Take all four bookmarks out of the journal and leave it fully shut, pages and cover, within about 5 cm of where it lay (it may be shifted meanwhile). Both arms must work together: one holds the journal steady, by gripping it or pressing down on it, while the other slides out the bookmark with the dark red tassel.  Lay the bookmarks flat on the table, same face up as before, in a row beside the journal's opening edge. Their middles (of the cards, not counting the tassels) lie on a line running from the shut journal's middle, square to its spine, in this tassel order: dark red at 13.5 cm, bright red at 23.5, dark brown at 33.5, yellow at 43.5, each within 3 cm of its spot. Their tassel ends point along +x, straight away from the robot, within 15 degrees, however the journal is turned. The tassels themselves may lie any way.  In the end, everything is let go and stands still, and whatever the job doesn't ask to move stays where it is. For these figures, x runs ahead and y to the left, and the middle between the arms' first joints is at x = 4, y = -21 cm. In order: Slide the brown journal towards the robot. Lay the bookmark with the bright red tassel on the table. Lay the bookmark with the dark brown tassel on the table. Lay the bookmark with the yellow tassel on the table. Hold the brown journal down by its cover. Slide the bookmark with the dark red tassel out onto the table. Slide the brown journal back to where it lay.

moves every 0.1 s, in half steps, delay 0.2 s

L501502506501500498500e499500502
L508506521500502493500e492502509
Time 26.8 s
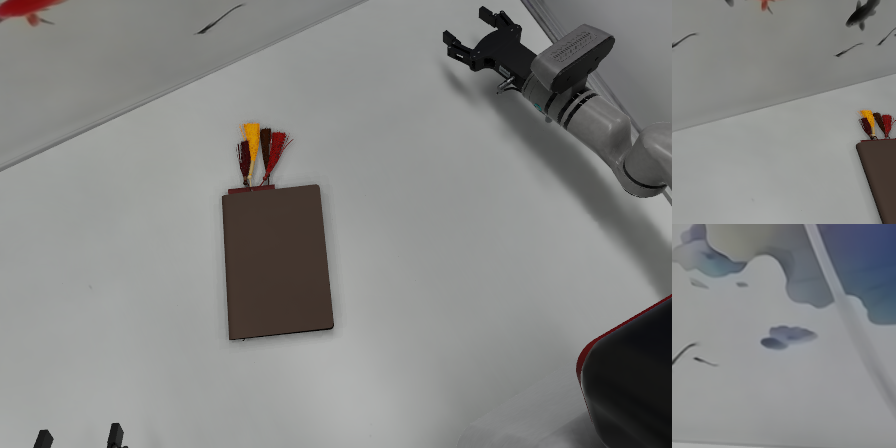C574 R548680381443527577580499560064e621643273 L439650241491557582599502510065e489632177

L517514545501506484500e482504517
L525520570499510478500e473504528
L534524587498512473500e468506537
L547528599495514471500e463506548
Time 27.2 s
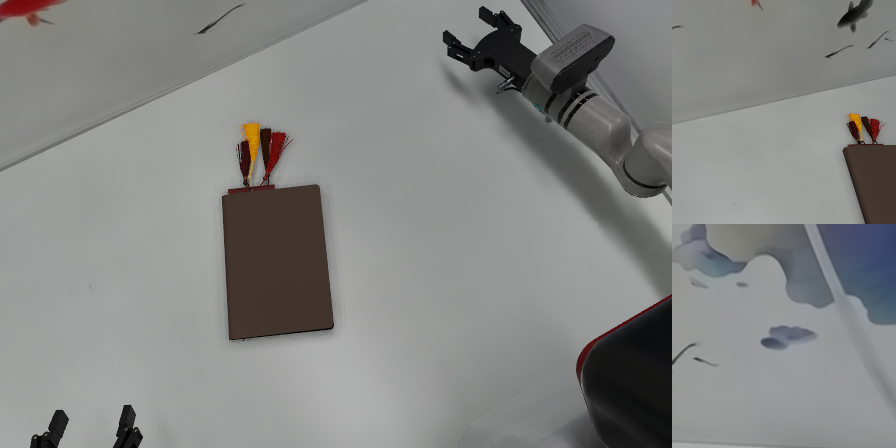C574 R548680381443527577580499560064e621643273 L442653249500558582599491507065e487633180

L560532608489516468500e461504556
L573534613485518467500e457502563
L583534612478520470500e457498570
L594536607474520474500e457492577
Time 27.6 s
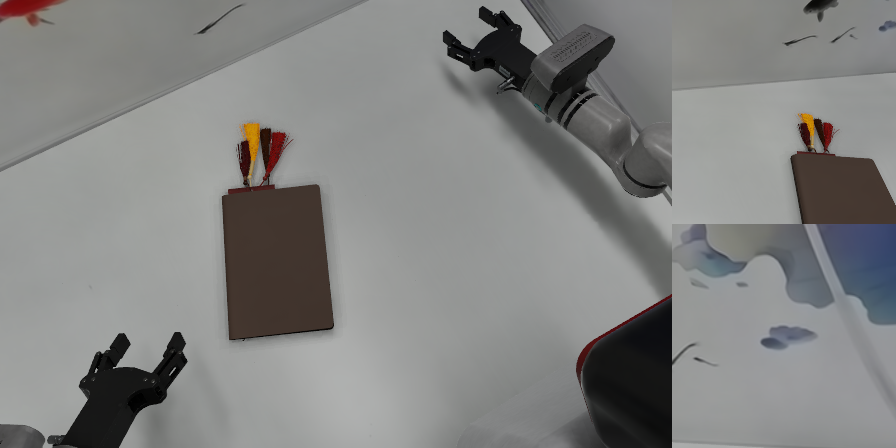C574 R548680381443527577580499560064e621643273 L455660270523561576594467499065e479633190

L599538599469520481500e461488582
L598542584466518491500e466484585
L593542569463516499500e470478587
L585544557464514506500e473472589
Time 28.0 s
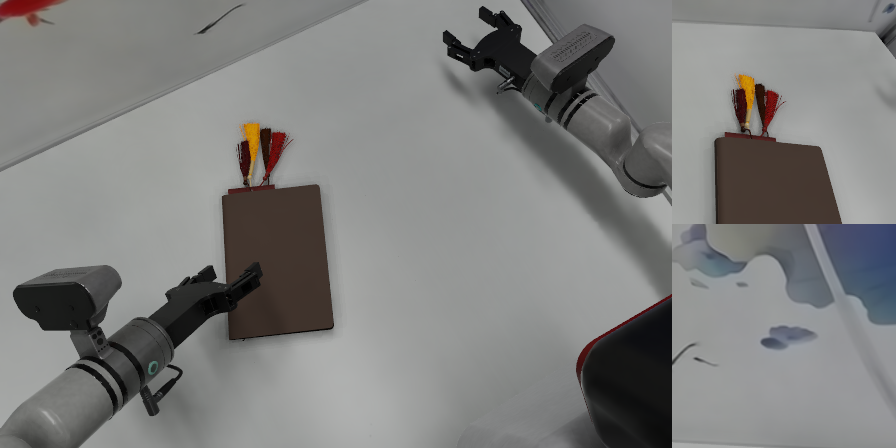C574 R548680381443527577580499560064e621643273 L476669289542572556587451497065e472631206

L569544547464512516500e479468591
L552544537467508522500e486464588
L535540531473506528500e490462581
L515534528477502533500e496460575
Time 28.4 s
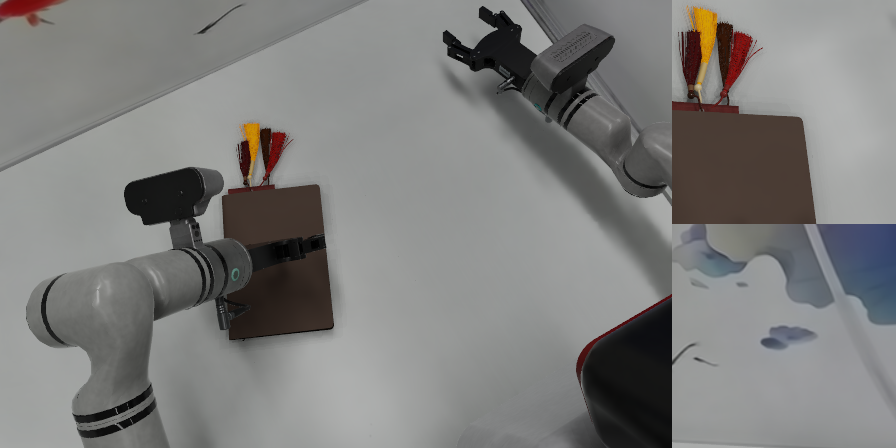C574 R548680381443527577580499560064e621643273 L492679298539587531591458504065e467625223

L501526529483500534500e501458571
L491520530491500534500e504460561
L483514527495500535500e505464553
L479506527498498529500e508468545
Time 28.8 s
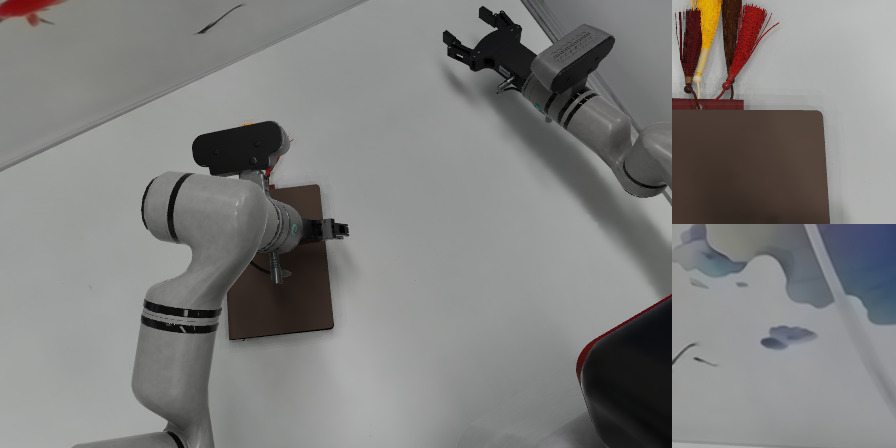C574 R548680381443527577580499560064e621643273 L493686302518597518598481509065e467618237

L480500525500498523500e507472535
L481498519500498519500e505478526
L489498514502500513500e504486517
L495498509e501494506
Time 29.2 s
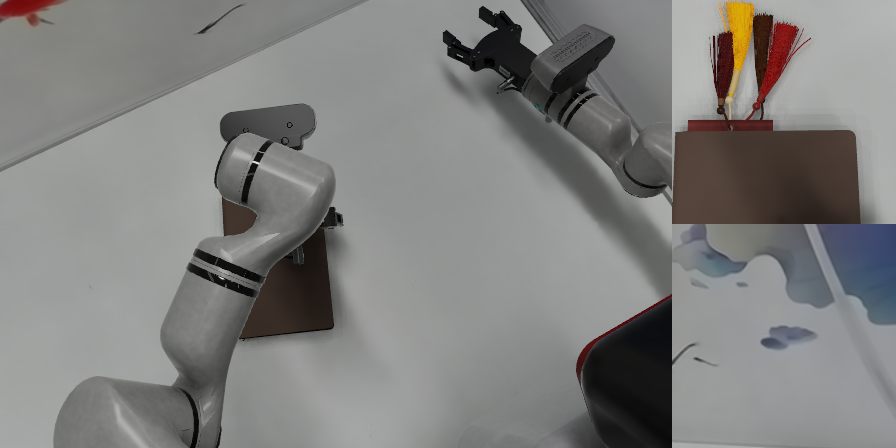C574 R548680381443527577580499560064e621643273 L490688306500599516599498511065e468613244

L495498504
L496498502
hold
hold
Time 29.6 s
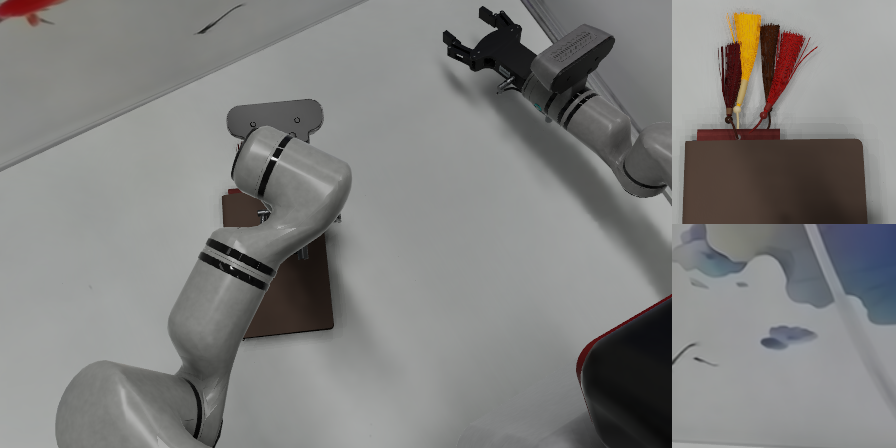C574 R548680381443527577580499560064e621643273 L489687307498599517599500511065e469611246

hold
L499504513503500499500e502500501
L499514544508500498500e511502509
L498524576515500498500e522504518
L493528595519500500500e529506525
L487530593520500503500e532504524
L486526576517500503500e529504522
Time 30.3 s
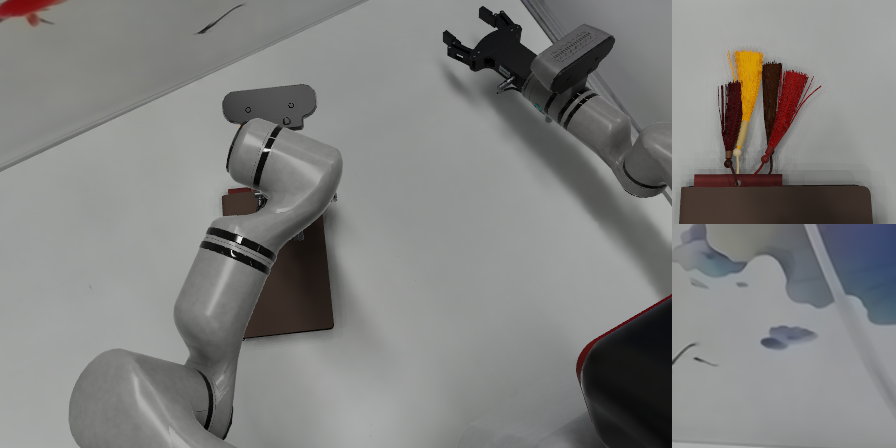C574 R548680381443527577580499560064e621643273 L487692320498597526599499511065e472612249

L491516546511502505500e519504514
L497506520e509502505
L504502505
hold
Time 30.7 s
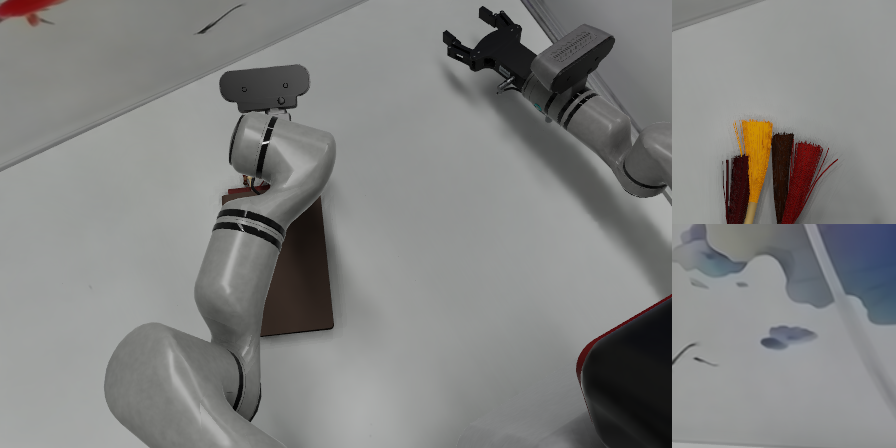C574 R548680381443527577580499560064e621643273 L484695331496594534599501511065e476612252

hold
hold
L503504499499500497463
L502508501499500497463
L502510501500500500475
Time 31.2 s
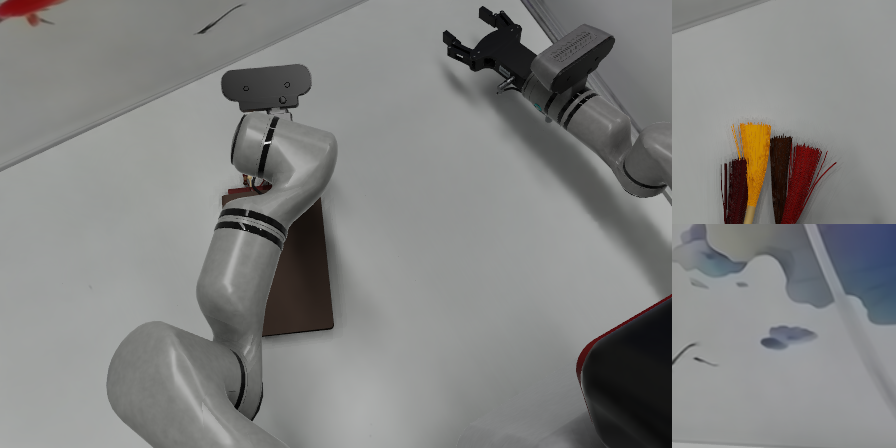C574 R548680381443527577580499560064e621643273 L484696331496594534599500511044e476612252

L504506500500500500493
L503506499
L500508500
L501510498
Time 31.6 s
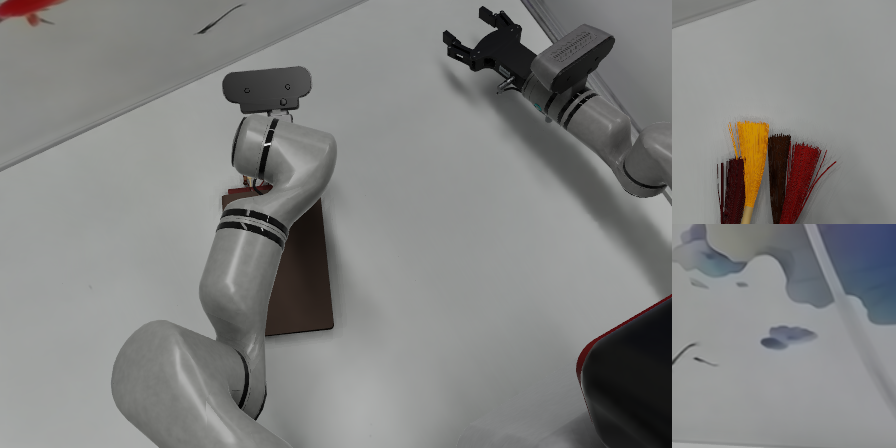C574 R548680381443527577580499560064e621643273 L484697331496594534599500511029e477613252

L501508498
L499508497
L498510499
L499514497
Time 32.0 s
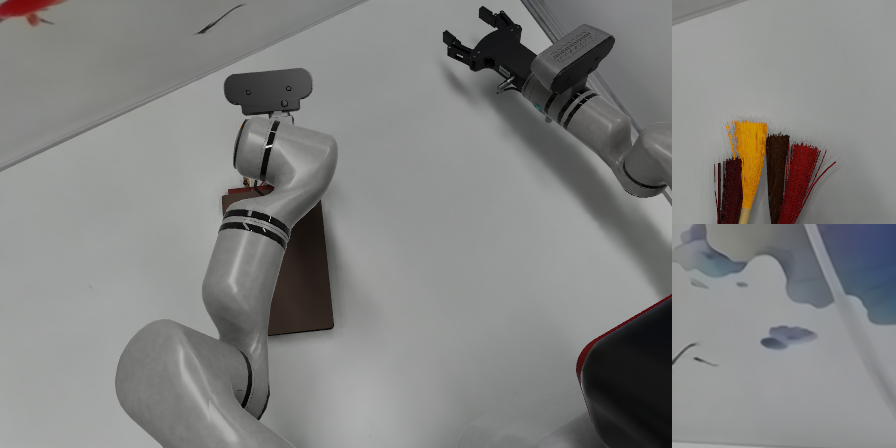C574 R548680381443527577580499560064e621643273 L485698331496594534599500511029e477613252

L499508497
L499508497
L499510497
L499510497
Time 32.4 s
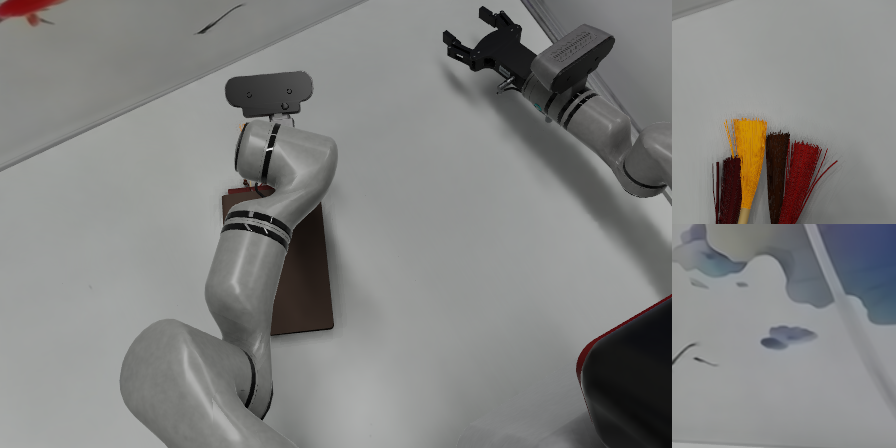C574 R548680381443527577580499560064e621643273 L485699332496594534599500511029e478614252

L499508497
L499508497
L499510497
L499510497
